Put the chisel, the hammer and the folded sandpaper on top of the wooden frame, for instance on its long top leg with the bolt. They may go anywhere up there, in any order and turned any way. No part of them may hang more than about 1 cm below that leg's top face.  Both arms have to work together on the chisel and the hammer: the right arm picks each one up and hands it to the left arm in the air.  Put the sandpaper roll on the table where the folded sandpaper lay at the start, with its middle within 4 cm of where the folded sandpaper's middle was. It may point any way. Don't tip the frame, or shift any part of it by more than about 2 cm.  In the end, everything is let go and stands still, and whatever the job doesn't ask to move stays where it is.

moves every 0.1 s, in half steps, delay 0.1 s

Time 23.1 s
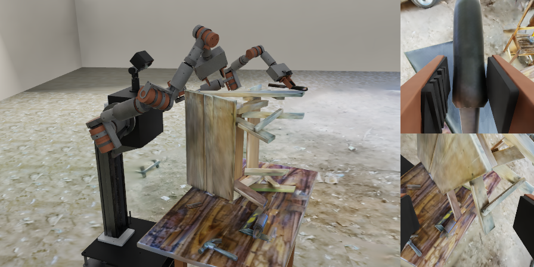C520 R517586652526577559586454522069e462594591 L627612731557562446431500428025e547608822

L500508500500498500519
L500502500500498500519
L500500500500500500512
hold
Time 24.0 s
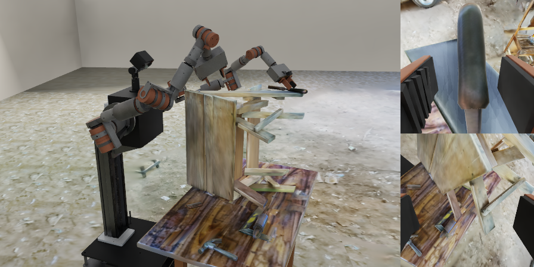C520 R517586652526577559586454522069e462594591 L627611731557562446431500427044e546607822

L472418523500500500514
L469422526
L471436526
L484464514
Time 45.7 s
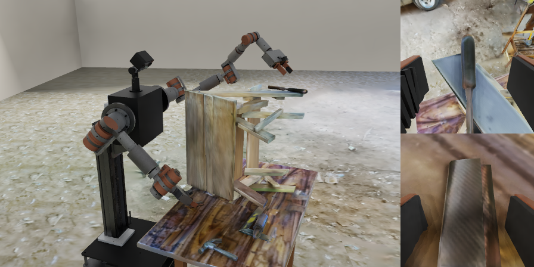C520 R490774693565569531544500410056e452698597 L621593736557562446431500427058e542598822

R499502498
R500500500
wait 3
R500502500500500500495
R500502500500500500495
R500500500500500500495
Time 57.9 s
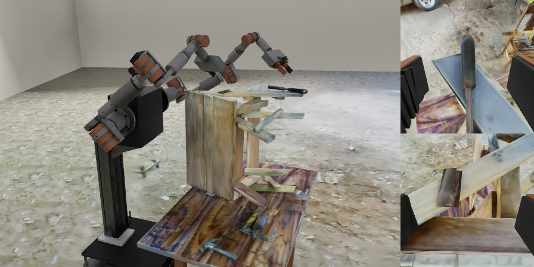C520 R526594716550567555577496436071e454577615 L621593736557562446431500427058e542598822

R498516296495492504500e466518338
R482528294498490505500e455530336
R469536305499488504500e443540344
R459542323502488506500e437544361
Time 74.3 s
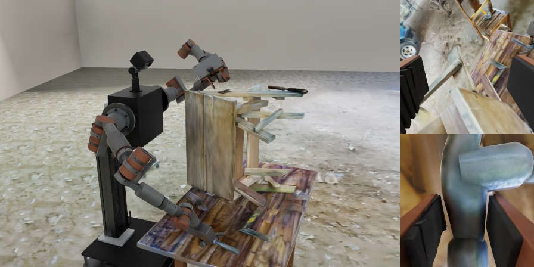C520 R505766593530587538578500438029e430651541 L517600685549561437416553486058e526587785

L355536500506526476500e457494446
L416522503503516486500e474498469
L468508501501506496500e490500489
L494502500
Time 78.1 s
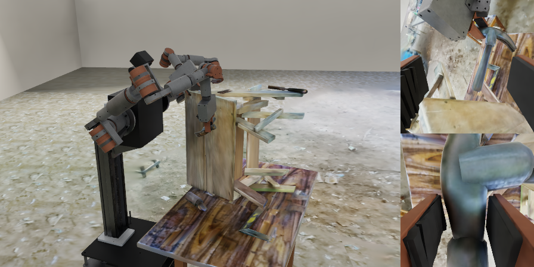C520 R510641645510599509528489595029e451585584 L491606684547556432424565501058e519586774

R507414538498466488490
R503416537496466489490
R499418539498466488490
R486426548499480492490
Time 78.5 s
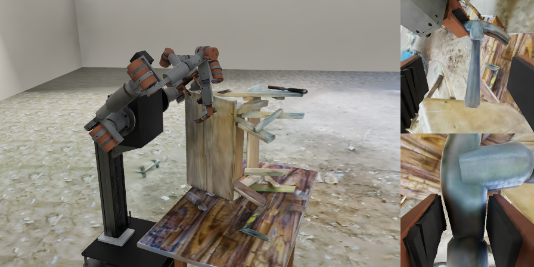C520 R511623652516598510500490599029e450578593 L491606684547556432424565501058e519586774

R475432554499494496490
R466438557
R461444557
R469458543
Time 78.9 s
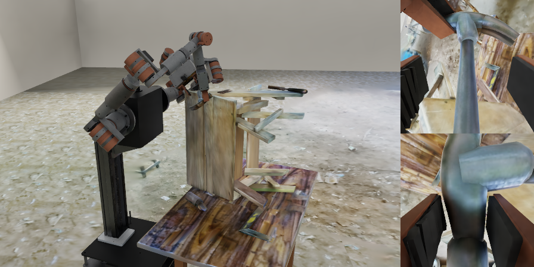C520 R506610663518598511493491599029e447572603 L491606684547556432424565501058e519586774

R478470534
R482478528
R483478523
R490486512
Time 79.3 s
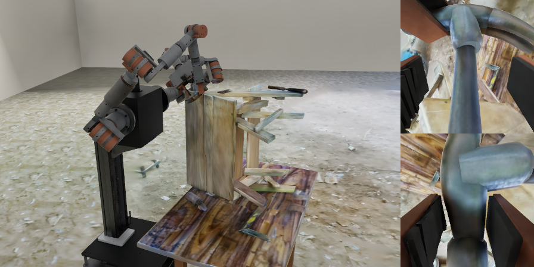C520 R501603670518598510493491599029e445569610 L491606684547556432424565501058e519586774

R498496505
hold
hold
L500500500500500500460
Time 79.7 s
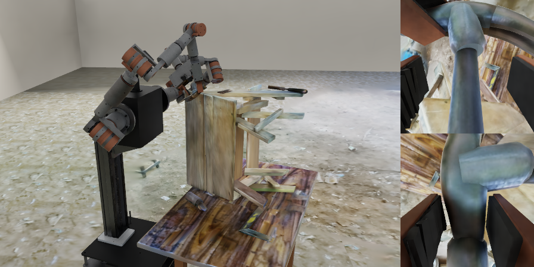C520 R500602671518598510492491599029e445569612 L491606684547556432424565501058e519586774

L500500500500500500460
L500500500500500500462
L500500500500500500478
L500500500500500500480
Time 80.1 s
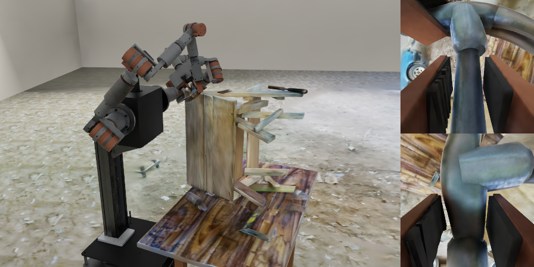C520 R500602671518598510492491599029e445569612 L491606684547556432424565501022e519586774

L500500500500500500480
L500500500500500500480
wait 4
R499500498500500500514
R499500498500500500509
R497478497500498500507
R492460496
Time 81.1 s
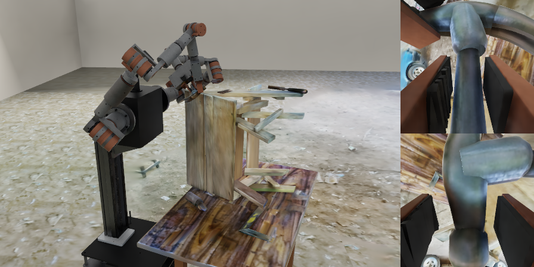C520 R500601671518598511494490599040e444568613 L491607685547557432424565502022e519586774

R486428492500500500517
R481402490500500500517
R489438498499498498505
R495484504
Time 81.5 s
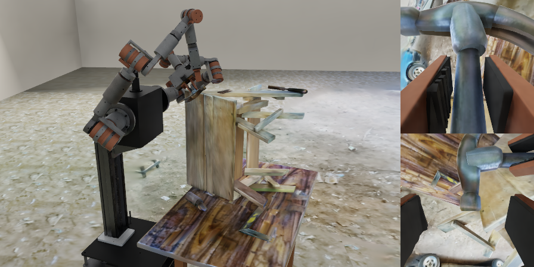C520 R497586669518598511493490599057e441565622 L491607685547557432424565502022e519586774

hold
hold
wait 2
L516496503497494503490e505502502
L557486511491478510490e517508513
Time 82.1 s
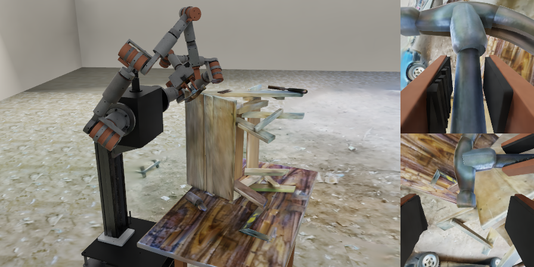C520 R497585670519598511492490599057e440564624 L491607684547556432424565501022e519587775

L612474527480458520490e533516526
L660470546472440529490e549526540
L692476570466424534490e556534548
L708488596462414535490e559540555
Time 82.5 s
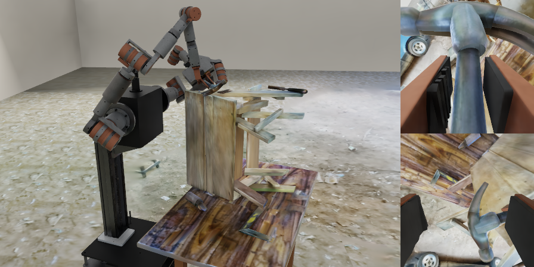C520 R497585670518598511492490599057e440564624 L517601692561555442421548462022e526591781

L710502619461412533490e561546561
L694514635462412531490e555548563
L668526639467416525490e547544559
L632530628473428519490e536540553
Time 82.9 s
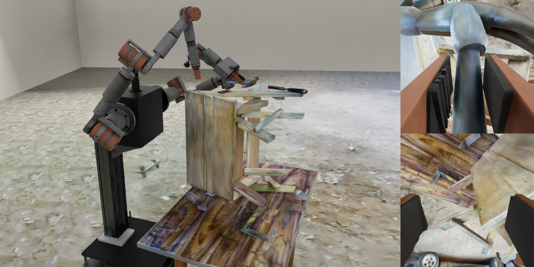C520 R497585670518598511492490599057e440564624 L560601717576558472457513411022e538600792

L593526604479446512490e528532541
L553518564488468507490e516520526
L520508525497488503490e505508509
L503502503
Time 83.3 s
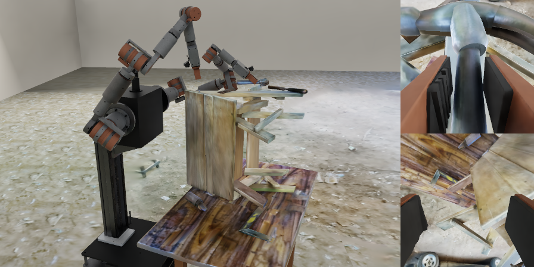C520 R497585670518598511492490599057e440564624 L577606735578562492490499400022e543605800

hold
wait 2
L500512500
L500524500
L500528500
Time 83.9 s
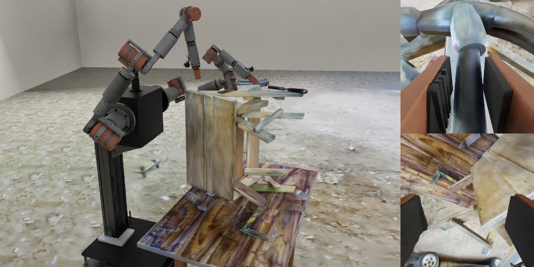C520 R497585670518598511492490599057e440564624 L577607735578562492490499400022e543606800

L500528500
L500522500e504502516
L500518500e504498516
L503518503
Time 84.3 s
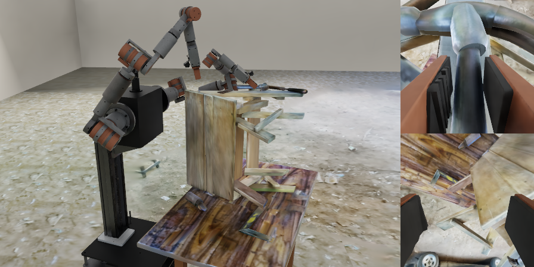C520 R497585670518598511492490599057e440564624 L577613735578563492490499400022e545609802

L503518501
L500514500
L500506500497500499523
L500502500497500499523
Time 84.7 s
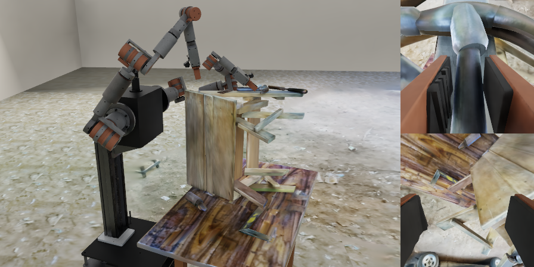C520 R497585670518598511492490599057e440564624 L578615735578562492490499400026e545610803

L500500500500500500513e498492505
Le498490505
hold
hold
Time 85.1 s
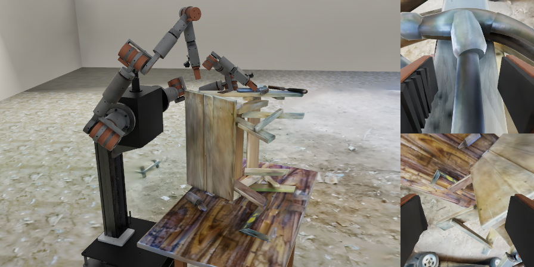C520 R497585670518598511492490599057e440564624 L578615735578562491490498401044e545609804

L500482500
L500462500
L482436502500500500514
L463418503500500500514
